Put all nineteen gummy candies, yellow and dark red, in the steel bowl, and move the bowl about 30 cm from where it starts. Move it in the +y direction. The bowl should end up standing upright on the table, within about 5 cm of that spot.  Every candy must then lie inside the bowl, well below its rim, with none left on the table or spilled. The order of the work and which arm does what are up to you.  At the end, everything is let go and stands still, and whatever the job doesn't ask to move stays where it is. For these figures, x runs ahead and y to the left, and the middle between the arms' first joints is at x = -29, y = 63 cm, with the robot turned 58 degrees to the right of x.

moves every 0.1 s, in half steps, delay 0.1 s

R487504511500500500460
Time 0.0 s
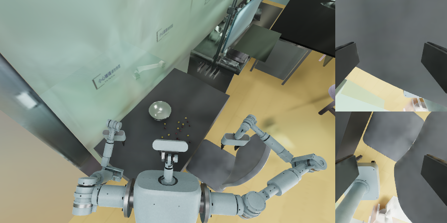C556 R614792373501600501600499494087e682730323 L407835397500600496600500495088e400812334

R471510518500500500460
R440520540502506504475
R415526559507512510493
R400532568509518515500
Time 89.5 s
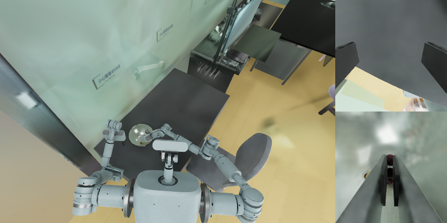C556 R457850422454583532577518562006e569771355 L407835397500600496600500495088e400812334

hold
hold
hold
R502482500500500500525
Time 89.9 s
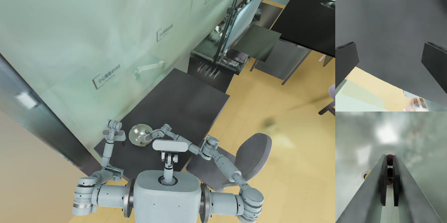C556 R457850422454583532577518562006e569771355 L407835397500600496600500495088e400812334

R502464500500500500525
R510428499498500498512
R518396501496500496500
R548392503496502492540
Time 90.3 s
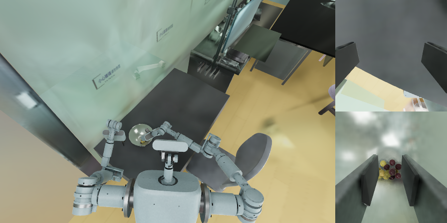C556 R459840420456584530577518561030e573767358 L407835397500600496600500495088e400812334

R578406499493502488540
R608450499489502485529
R626490498487504483509
R634522498487506481500
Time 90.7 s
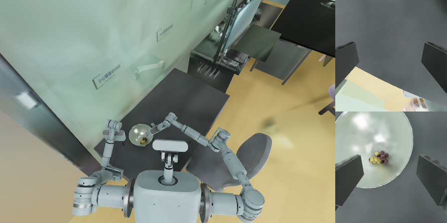C556 R476824419464590525579515559075e584759364 L407835397500600496600500495088e400812334

R628536496487506481500
R626540492487504481500
R626540492487504481500
R630542494485504481500
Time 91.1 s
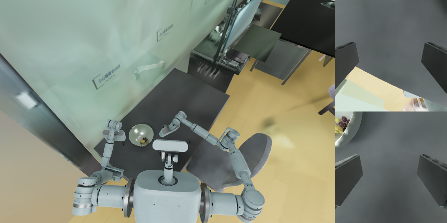C556 R504832417479597515583510555076e598759365 L407835397500600496600500495088e400812334

R630542494485504481500
R630544492487504481500
R626544492487504483500
R614550493489504485500
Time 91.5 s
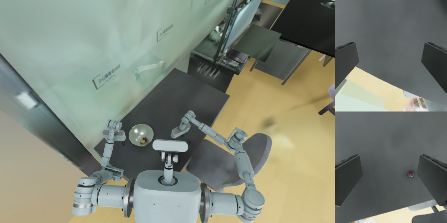C556 R531840415493600505585503552076e610760364 L407835397500600496600500495088e400812334

R604556494491504489500
R568550494496502494500
R532538496
R512520497
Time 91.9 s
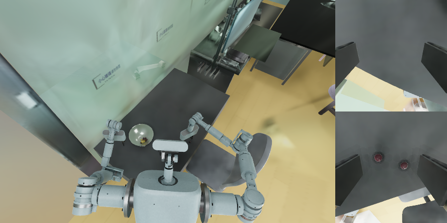C556 R550851414500600501587500550076e619762362 L407835397500600496600500495088e400812334

R506506500
hold
hold
R502520498
R504538496
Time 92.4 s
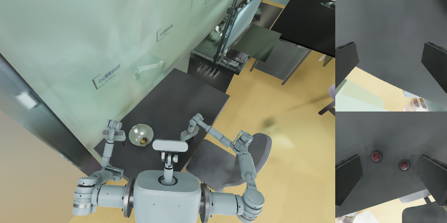C556 R550853414500600501586500550076e619763361 L407835397500600496600500495088e400812334

R504534496
R502522498
R500512500500500500460
R500506498500500500460
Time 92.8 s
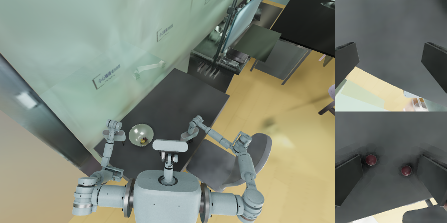C556 R551859414500600501586500550068e619766360 L407835397500600496600500495088e400812334

R500502500500500500460
R500500500500500500460
R500500500500500500472
R500500500500500500492
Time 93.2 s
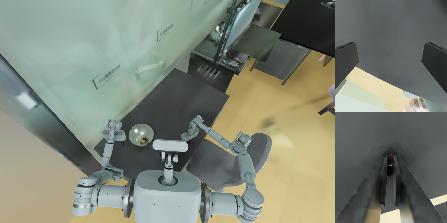C556 R551859414500600500586500550007e619766360 L407835397500600496600500495088e400812334

R500500500500500500494
R500500500500500500494
R494484500500500500494
R488466501
R450448501502500504494
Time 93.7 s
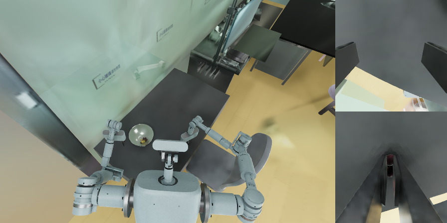C556 R551858413501600500586500550006e618766360 L407835397500600496600500495088e400812334

R416436503506498508494
R390440503511496513494
R378450503513496517494
R372454502513496519494
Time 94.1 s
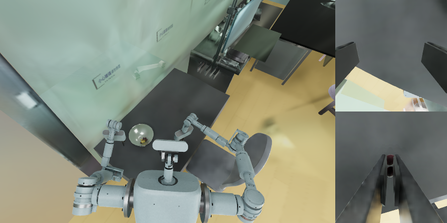C556 R532846414493600506586503551006e611762363 L407835397500600496600500495088e400812334

R374458502513496519494
R374460502513496519494
R372460500513496519494
R370460500515494519494
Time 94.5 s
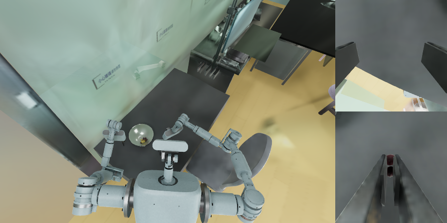C556 R505837415478596516583510555006e600762364 L407835397500600496600500495088e400812334

R374462500513496517494
R370466500513496517494
R366470500513496519494
R378508499513496517494
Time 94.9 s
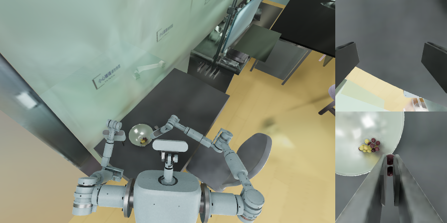C556 R480830416466591525580514558006e588762364 L407835397500600496600500495088e400812334

R386544497513496517494
R424584495507496512494
R458604495502498506494
R482586495
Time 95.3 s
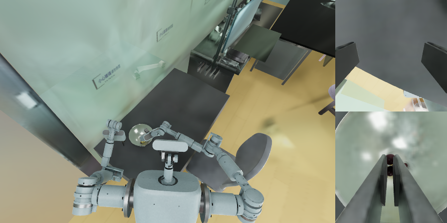C556 R456840417454583532576519562006e573768357 L407835397500600496600500495088e400812334

R496554494
R498524496
R500506498
hold
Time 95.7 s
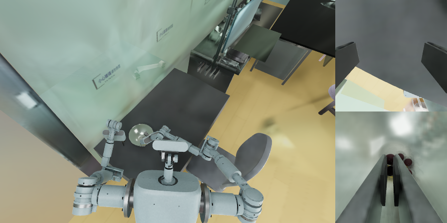C556 R455850416454583532576519562006e570773354 L407835397500600496600500495088e400812334

hold
R506482496500500500524
R512464493500500500524
R529430480502500500512
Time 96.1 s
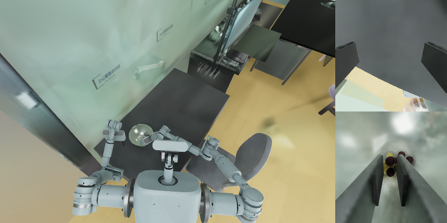C556 R456848415454583531576519562023e572772355 L407835397500600496600500495088e400812334

R544402467
R561404450
R576412435
R584434425
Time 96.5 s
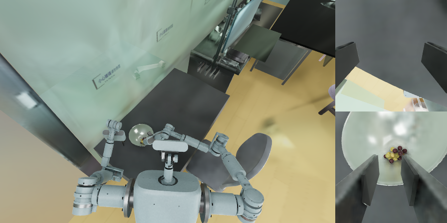C556 R466829405454583531577519561030e587769360 L407835397500600496600500495088e400812334

R581452419
R563476442
R540488463
R517494483
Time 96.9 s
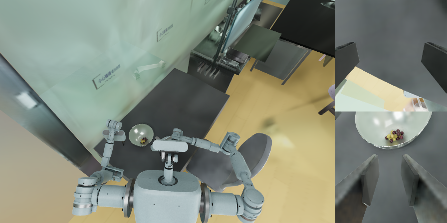C556 R480820391454583531576519562030e602767362 L407835397500600496600500495088e400812334

R506500498
hold
hold
hold
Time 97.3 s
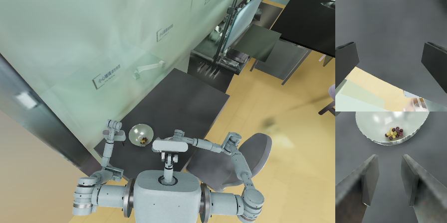C556 R482820389454583531576519562030e604767362 L407835397500600496600500495088e400812334

hold
hold
hold
hold
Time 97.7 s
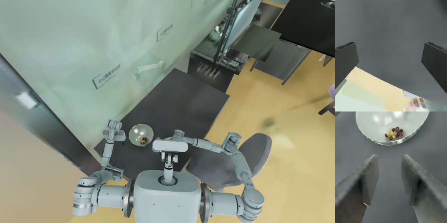C556 R482820389454583531576519562030e604767362 L407835397500600496600500495088e400812334

hold
hold
hold
hold
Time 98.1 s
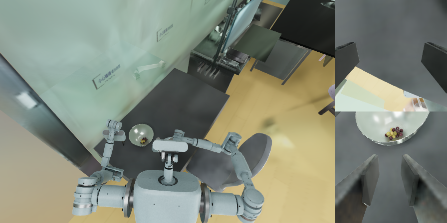C556 R482820389454583531576519562030e604767362 L407835397500600496600500495088e400812334

hold
hold
hold
hold
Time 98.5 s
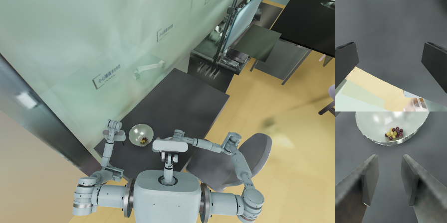C556 R482820389454583531576519562030e604767362 L407835397500600496600500495088e400812334

done
